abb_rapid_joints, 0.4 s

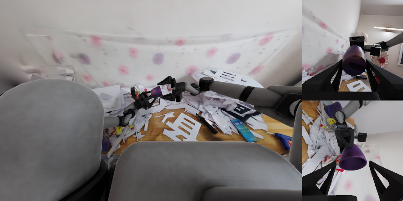R joints -48 52 -55 -99 -30 -51 -3, 457 -1 269, 4 96 -26, 16 25 95, 89. L joints -35 52 -78 -98 85 -54 -57, 444 37 252, 27 -84 48, -96 -17 23, 59. Torso joints 600. Base. Camera 62 58 588, 70 0 -71, 0 -100 1
T_ROB_R: MoveAbsJ [-47.5,51.8,-55.1,-99.3,-30.4,-50.7,-3.4], vmax, fine, tool0;
T_ROB_R: g_MoveTo 89.5;
T_ROB_L: MoveAbsJ [-34.9,52.5,-77.5,-97.5,85.3,-53.6,-57.1], vmax, fine, tool0;
T_ROB_L: g_MoveTo 58.9;
Set_torso [600.0];
Set_base [0.0,0.0,0.0];

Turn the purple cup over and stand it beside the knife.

T_ROB_R: MoveAbsJ [-47.4,51.7,-55.2,-99.7,-30.4,-50.3,-3.5], vmax, fine, tool0;
T_ROB_R: g_MoveTo 54.2;
T_ROB_L: g_MoveTo 48.4;
Set_base [-0.2,0.0,0.0];
